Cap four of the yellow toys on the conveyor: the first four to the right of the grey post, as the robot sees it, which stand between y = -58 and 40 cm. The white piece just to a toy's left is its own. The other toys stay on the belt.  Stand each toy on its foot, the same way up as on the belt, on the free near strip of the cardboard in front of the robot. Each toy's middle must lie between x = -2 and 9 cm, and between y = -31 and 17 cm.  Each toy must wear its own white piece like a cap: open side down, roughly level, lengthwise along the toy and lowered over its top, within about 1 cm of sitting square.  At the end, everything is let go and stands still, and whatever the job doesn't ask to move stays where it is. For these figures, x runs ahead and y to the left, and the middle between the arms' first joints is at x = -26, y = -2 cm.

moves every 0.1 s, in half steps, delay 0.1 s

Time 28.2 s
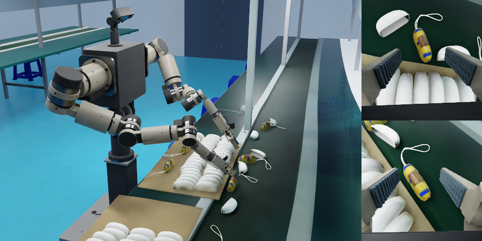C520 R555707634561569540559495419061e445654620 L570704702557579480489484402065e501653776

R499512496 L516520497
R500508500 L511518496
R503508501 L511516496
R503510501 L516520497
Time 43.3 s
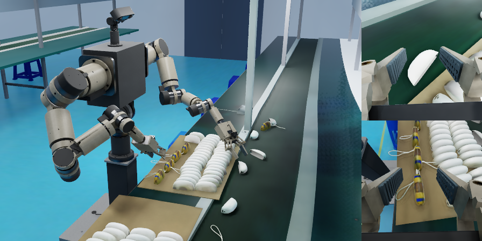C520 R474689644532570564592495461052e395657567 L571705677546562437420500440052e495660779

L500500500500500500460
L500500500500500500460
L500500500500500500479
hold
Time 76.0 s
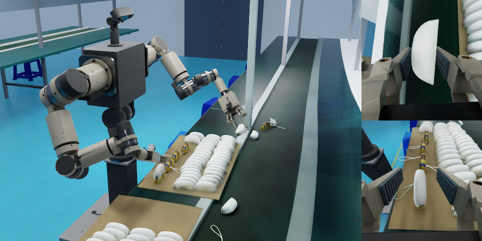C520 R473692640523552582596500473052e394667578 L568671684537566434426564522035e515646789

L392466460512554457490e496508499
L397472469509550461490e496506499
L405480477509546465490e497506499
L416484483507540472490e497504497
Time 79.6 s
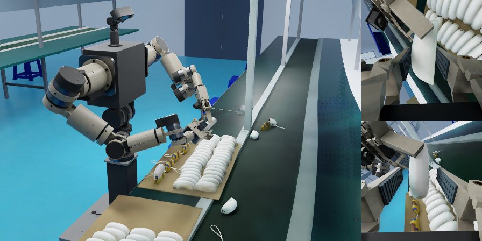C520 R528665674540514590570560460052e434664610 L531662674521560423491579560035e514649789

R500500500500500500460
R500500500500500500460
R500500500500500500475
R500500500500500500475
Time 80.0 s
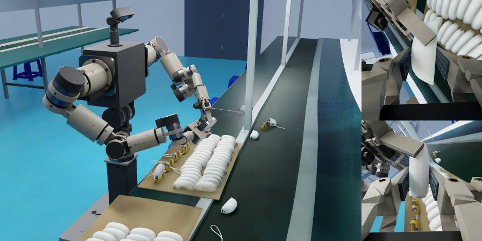C520 R528665674540514590569559460026e434664610 L531662674521560423491579560035e514649789

R500500500500500500475
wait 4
L500500500500500500516
L500500500500500500516
L500500500500500500514
hold
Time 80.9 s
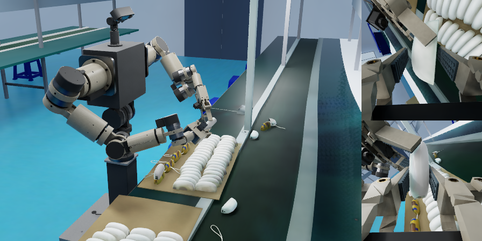C520 R528665674540514590569560460026e434664610 L531662673521560423491579560048e514649789

hold
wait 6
L496490512e502500506
L490468538e510498517
L485456554e516494526
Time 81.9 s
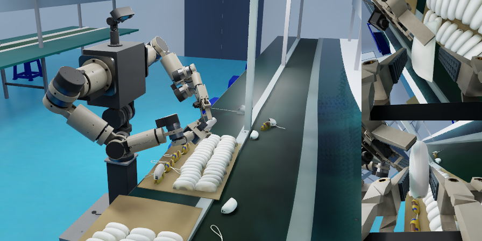C520 R528665674540514590569560460026e434664610 L530660676521561423491579560049e514648790

L488464545e514496522
L496484518e506498511
hold
hold
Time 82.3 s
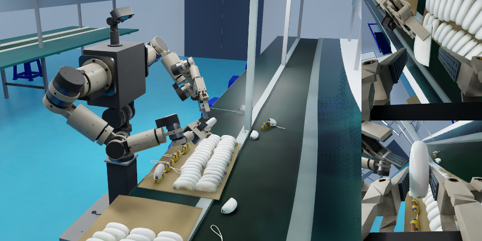C520 R528665674540514590569560460026e434664610 L529654683521561423491579560049e516648793

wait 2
R490512508493498498490e497504503
R468544529478490493490e490510514
R442582551462480488490e485518529
R423600557450474484490e476522540
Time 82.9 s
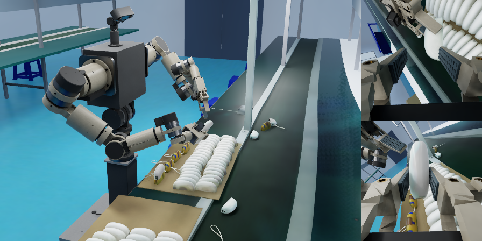C520 R523672678536524590574551457026e432665613 L529654683521561423491579560049e516648793

R415602554444472480490e470526547
R418592544445472477490e467526550
R427572534451474475490e467522550
R443548525460478476490e469518545
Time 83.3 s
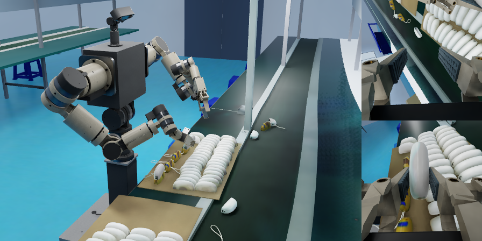C520 R504695689524560576591514460026e426670623 L529654683521561423491579560049e516648793

R460528514470484481490e476512534
R477514508481492490490e484506521
R491504503495498498490e494502508
hold
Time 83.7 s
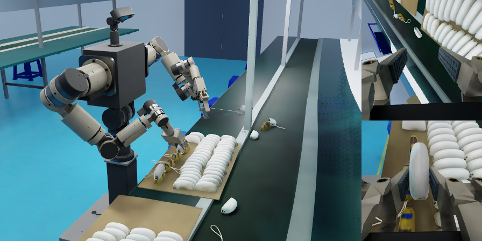C520 R498699691525568569594500466026e422673629 L529654683521561423491579560049e516648793

hold
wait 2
L526516514499490504500e497512514
L596558555498468513500e493538551
L670614620500442523500e486562596
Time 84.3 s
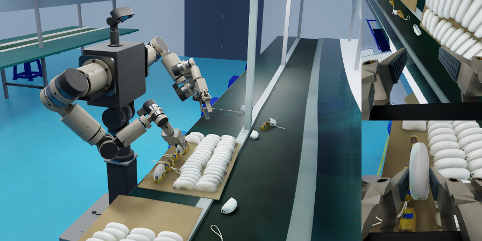C520 R498699691525568569594500466026e421673629 L535657686525561425484579559049e516650797

L715660697503422527500e471572633
L622600628503456514500e478542582
L611602662505454509500e470534587
L663646777511426507500e451540636
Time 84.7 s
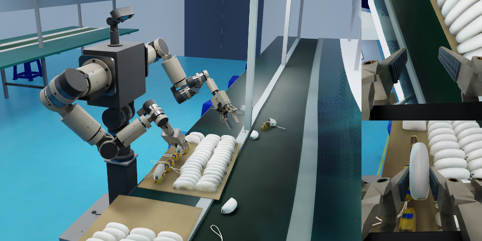C520 R498699691525568569594500466026e421673629 L575686725550567444447574541049e510661820

L587592677510458505500e468520584
L561564665511466500500e472508570
L577568721513454495500e460506591
L542548659512470498500e472502563
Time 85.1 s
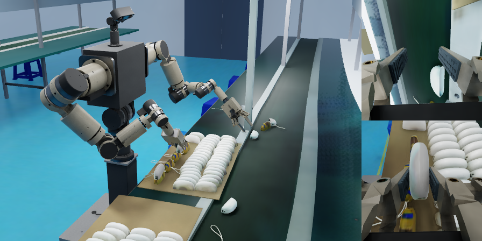C520 R498699691525568569594500466026e421673629 L595705772565570472434571525049e503665838

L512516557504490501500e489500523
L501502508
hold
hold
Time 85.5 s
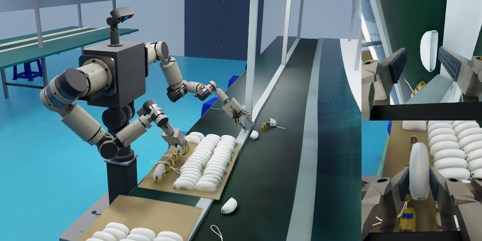C520 R498699691525568569594500466026e421673629 L596707780566571477433570523049e501666844

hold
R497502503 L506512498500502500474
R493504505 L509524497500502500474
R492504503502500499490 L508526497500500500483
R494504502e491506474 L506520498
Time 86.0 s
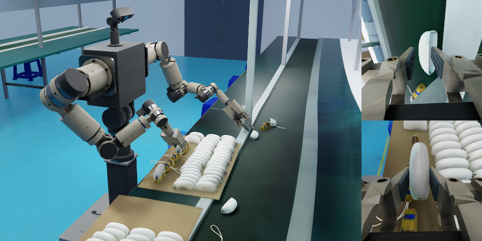C520 R497699691525568569594500466026e420673629 L598710779566571476433570524025e501666844

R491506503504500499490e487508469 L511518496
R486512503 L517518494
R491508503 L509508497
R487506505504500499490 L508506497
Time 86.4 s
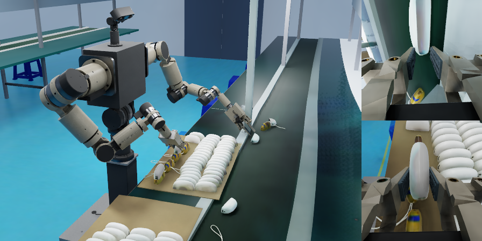C520 R495701692525566570594500466026e417675626 L600714778566571476433570523024e501666841

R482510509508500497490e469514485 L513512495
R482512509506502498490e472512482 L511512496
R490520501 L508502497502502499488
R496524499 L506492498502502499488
